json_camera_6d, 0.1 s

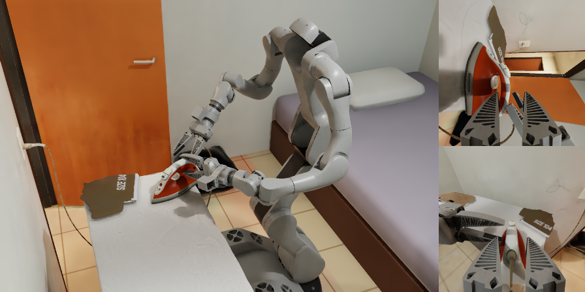R -150 42 1905, -52 82 -23, -78 -36 51, 74. L -138 74 1860, -77 -19 61, -16 -87 -46, 68. Camera 1237, 0 -83 -56
{"right": {"position": [-0.150, 0.042, 1.905], "rotation": [-0.335, -0.451, -0.827, -0.782, -0.356, 0.511], "gripper": 0.074}, "left": {"position": [-0.138, 0.074, 1.860], "rotation": [-0.619, 0.452, -0.642, -0.157, -0.873, -0.463], "gripper": 0.068}}

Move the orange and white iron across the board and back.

{"right": {"position": [-0.140, 0.014, 1.900], "rotation": [-0.339, -0.449, -0.827, -0.784, -0.352, 0.512], "gripper": 0.075}, "left": {"position": [-0.131, 0.082, 1.872], "rotation": [-0.626, 0.403, -0.667, -0.088, -0.887, -0.453], "gripper": 0.057}}
